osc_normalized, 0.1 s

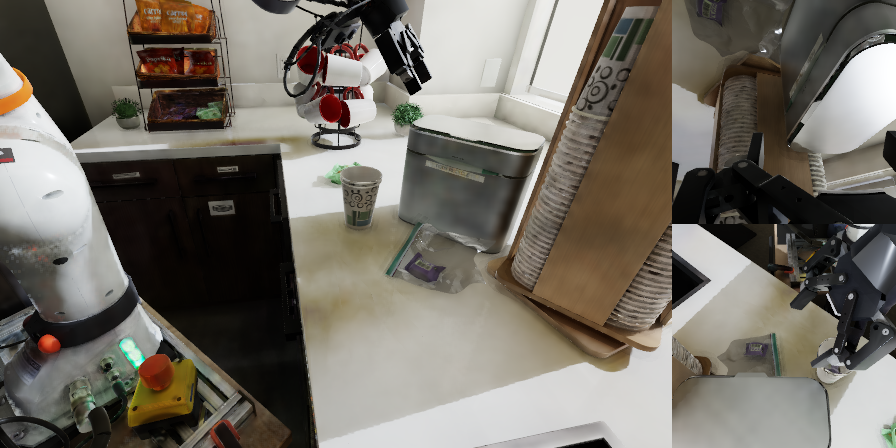R 517 -265 301, 17 -57 -80, 97 22 5, 88. Camera -71 -507 406, 68 49 -54, 59 -80 2

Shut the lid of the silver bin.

done
